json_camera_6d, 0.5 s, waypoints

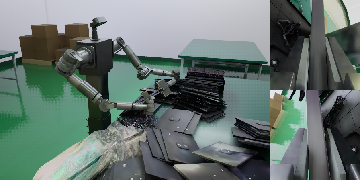R 108 81 1998, 0 -1 100, 47 88 1, 11. L 167 39 2094, -76 48 -45, -50 -86 -7, 9. Camera 905, 0 -94 -34
{"right": {"position": [0.108, 0.081, 1.998], "rotation": [0.884, -0.467, -0.003, 0.467, 0.884, 0.006], "gripper": 0.011}, "left": {"position": [0.167, 0.039, 2.094], "rotation": [0.417, -0.172, -0.893, -0.504, -0.861, -0.070], "gripper": 0.009}}

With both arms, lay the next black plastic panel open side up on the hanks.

{"right": {"position": [0.121, 0.100, 2.001], "rotation": [0.919, -0.395, -0.012, 0.395, 0.919, -0.021], "gripper": 0.010}, "left": {"position": [0.178, 0.064, 2.096], "rotation": [0.459, -0.093, -0.884, -0.504, -0.846, -0.173], "gripper": 0.021}}
